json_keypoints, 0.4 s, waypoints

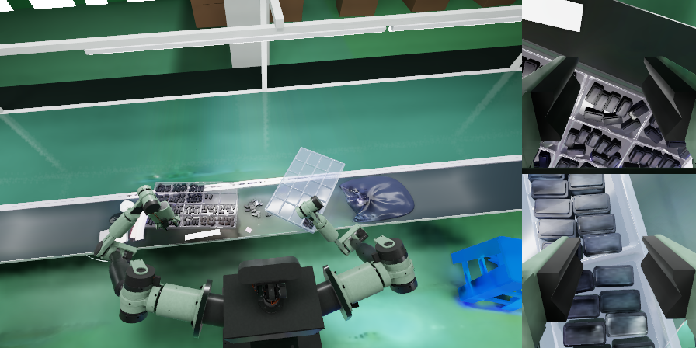R 427 -299 42, 36 -40 -85, -73 -68 1, 39. L 405 449 113, -1 -2 -100, -29 96 -1, 41. Camera -186 23 1361, 56 -3 -83, -10 -100 -3
{"right": {"points": [384.2, -251.1, 143.1, 448.3, -278.7, 41.2, 405.3, -318.9, 42.0]}, "left": {"points": [406.6, 450.6, 233.4, 396.5, 477.8, 113.0, 413.8, 419.5, 113.7]}}

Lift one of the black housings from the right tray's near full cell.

{"right": {"points": [379.9, -247.7, 142.9, 443.3, -275.9, 40.8, 401.1, -315.7, 42.1]}, "left": {"points": [406.7, 450.4, 233.3, 396.5, 477.2, 113.0, 413.7, 419.7, 113.7]}}
